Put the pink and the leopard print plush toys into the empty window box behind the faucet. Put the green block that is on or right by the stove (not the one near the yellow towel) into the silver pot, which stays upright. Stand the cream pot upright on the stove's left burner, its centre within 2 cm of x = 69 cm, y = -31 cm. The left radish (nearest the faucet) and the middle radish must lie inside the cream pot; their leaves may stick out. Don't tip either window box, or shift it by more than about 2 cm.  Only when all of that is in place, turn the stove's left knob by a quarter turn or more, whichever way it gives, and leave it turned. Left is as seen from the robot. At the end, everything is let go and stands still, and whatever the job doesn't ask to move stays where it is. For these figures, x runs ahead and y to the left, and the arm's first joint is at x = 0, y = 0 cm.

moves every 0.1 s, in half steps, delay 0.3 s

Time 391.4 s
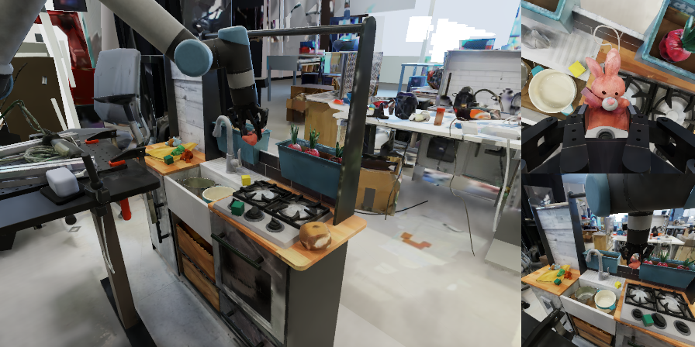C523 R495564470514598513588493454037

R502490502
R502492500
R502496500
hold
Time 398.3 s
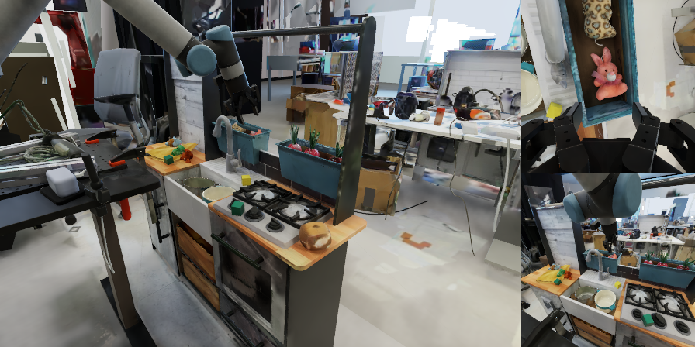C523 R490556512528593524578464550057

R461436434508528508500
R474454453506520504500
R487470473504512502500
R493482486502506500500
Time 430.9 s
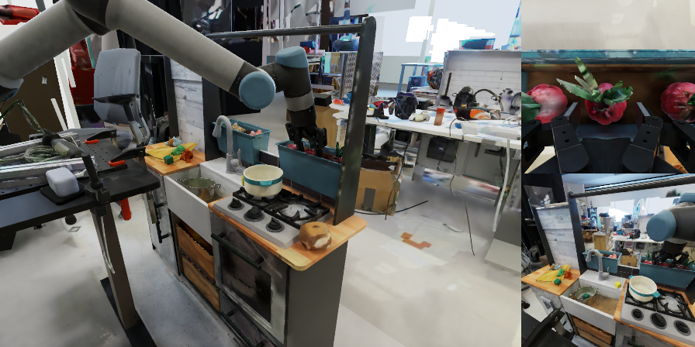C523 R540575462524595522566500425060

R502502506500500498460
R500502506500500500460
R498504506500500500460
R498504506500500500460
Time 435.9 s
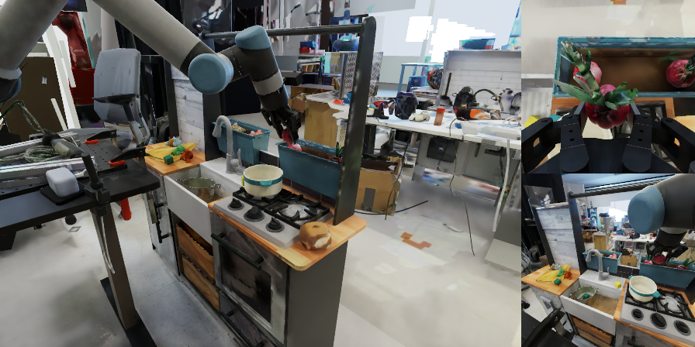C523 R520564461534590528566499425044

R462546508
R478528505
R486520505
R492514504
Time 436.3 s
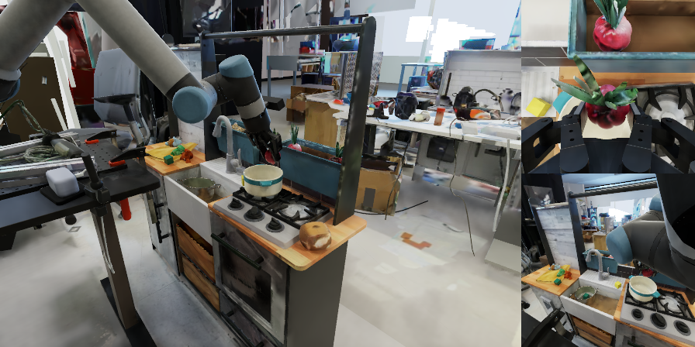C523 R509578462532591527566499425044

R496508504
hold
hold
R502498500
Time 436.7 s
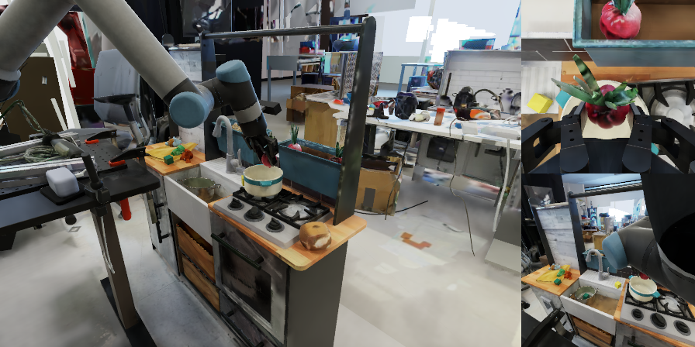C523 R507581463531591527566499425044

R504496498
R504496498
R504496498
R504496498
R504496498
R502496498
hold
R502510500
R502522500498500502490
R502534500
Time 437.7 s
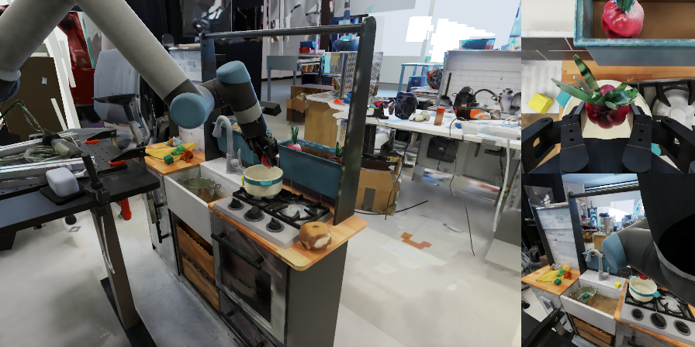C523 R507581463531591527566499425044

R502544502
R500550502
R500540504
R500542504498500502490
R500544504
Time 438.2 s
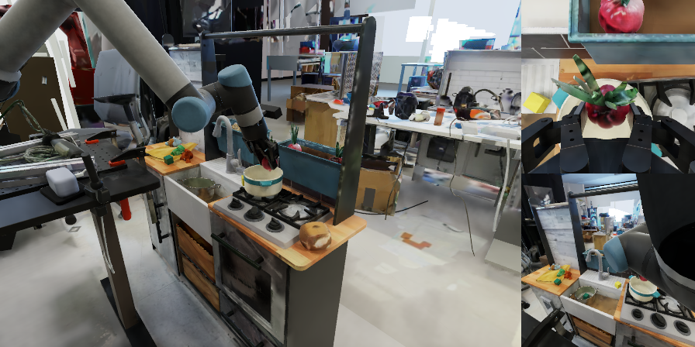C523 R507584463531592526566499425044

R500548504496500502490
R498550506
R498546506
R498534506498500502514
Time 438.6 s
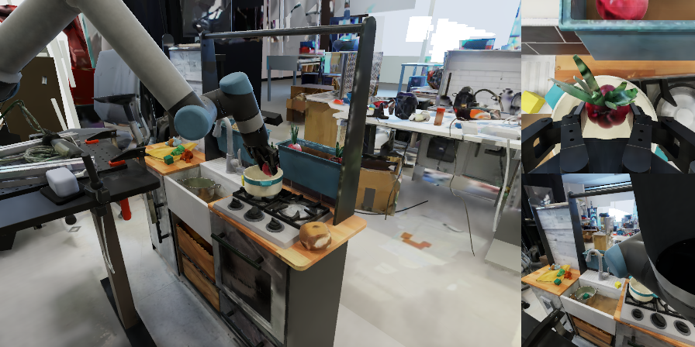C523 R508589463530592526566499425044

R498522504498500502508
R498514504500500502508
R498510504500500502508
R496508504500500502506
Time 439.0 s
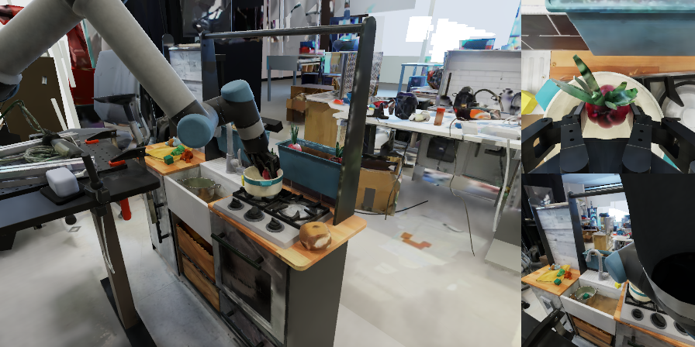C523 R508594463529592525566499425044

R496506504
R496506504
R498504502
hold
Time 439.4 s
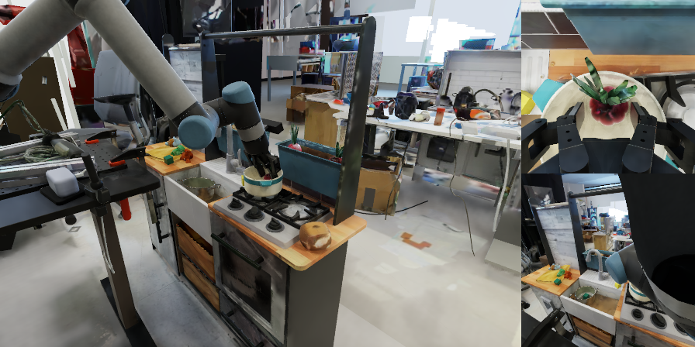C523 R508595463529593524566499425052

hold
hold
hold
hold
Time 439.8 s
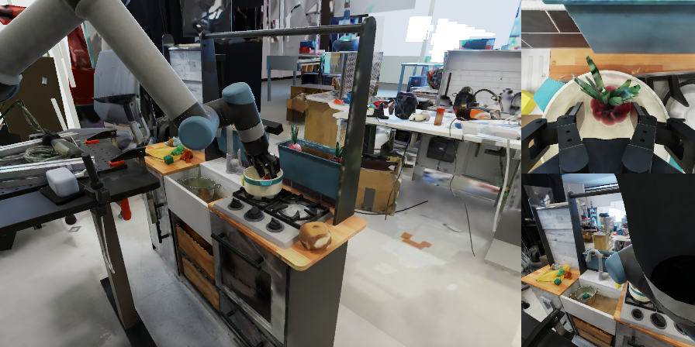C523 R508595464528593524566500425052

R494464494
R488430489
R502384490506496502500
R518348491512492505500
R538326498518488507500
R536358500516490507500
R548350504518488507500
R548360504518488507500
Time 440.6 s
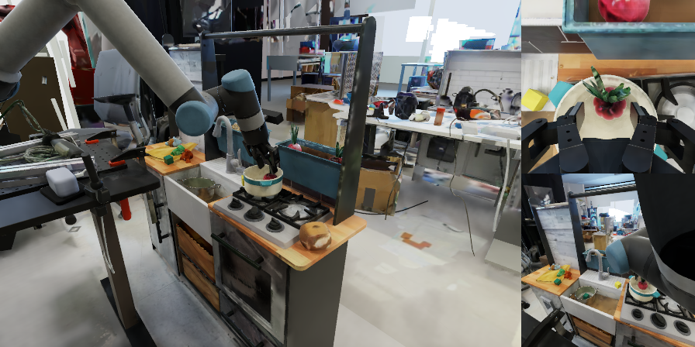C523 R508585463527593527567502426052

R552360504518488507500
R540390502514490505500
R528420501510494504500
R518448497506496502500
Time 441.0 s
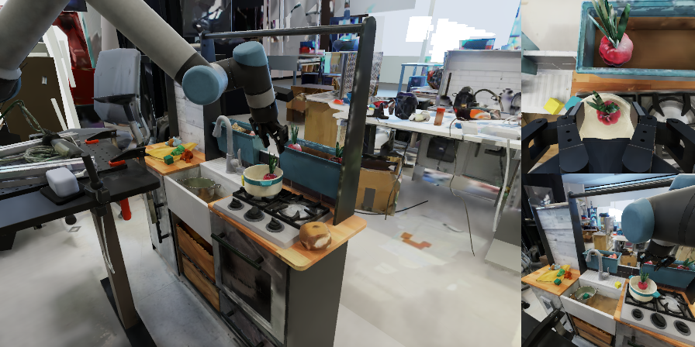C523 R512570464522592534570509429052

R510468498
R508478496
R506482496
R504486496
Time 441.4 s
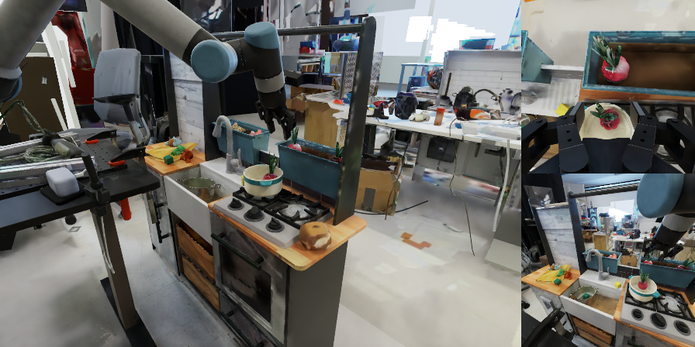C523 R516559464518590540573515433052

R504490496
R502496498
hold
hold
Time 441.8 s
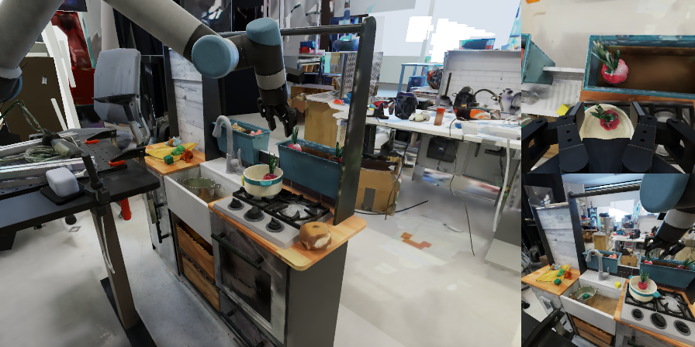C523 R517557464518590540573516433052

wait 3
R498504500
R498504500
R498504500
R498504502
R498504502
R498504502
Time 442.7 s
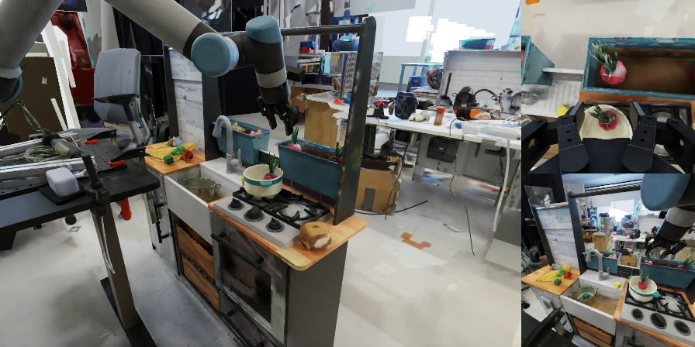C523 R517556464518590540573515433052

R498504502
R498504502
R498504502
R498504500
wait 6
R510506510498508498500
R535524533496524498500
R556542558496542496500
R565544565498546494500
R552534554498538494500
R538520536500526494500
R523508521500514496500
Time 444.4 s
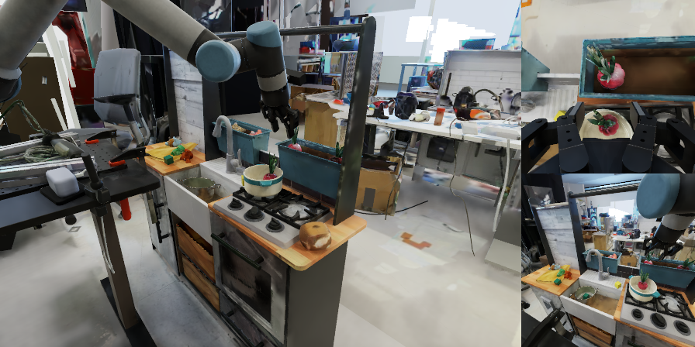C523 R519559466520590538569515429052

R514500511500506498500
R510496506
R506494504
R506494502
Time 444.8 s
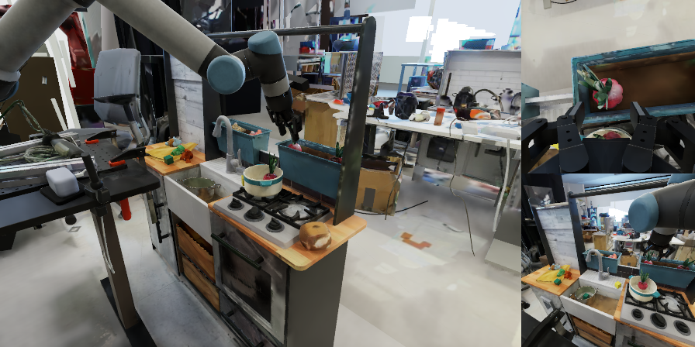C523 R524563472527590534558513419052

R502496502
hold
hold
hold
